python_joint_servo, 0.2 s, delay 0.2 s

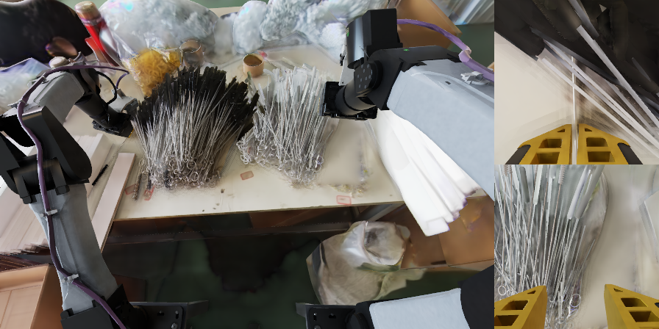R joints 5 96 80 -40 8 10, 434 -216 188, 57 -9 -82, -14 -99 1, 39. L joints 20 150 134 -66 5 36, 505 393 14, 15 -5 -99, -29 -96 0, 1. Camera 62 -23 570, 50 4 -87, 1 -100 -4
right.servo_j([0.088, 1.671, 1.398, -0.692, 0.134, 0.183])
right.gripper.move(0.039)
left.servo_j([0.341, 2.623, 2.337, -1.158, 0.095, 0.628])
left.gripper.move(0.001)

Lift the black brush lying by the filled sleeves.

right.gripper.move(0.040)
left.servo_j([0.348, 2.591, 2.334, -1.218, 0.063, 0.546])
left.gripper.move(0.000)
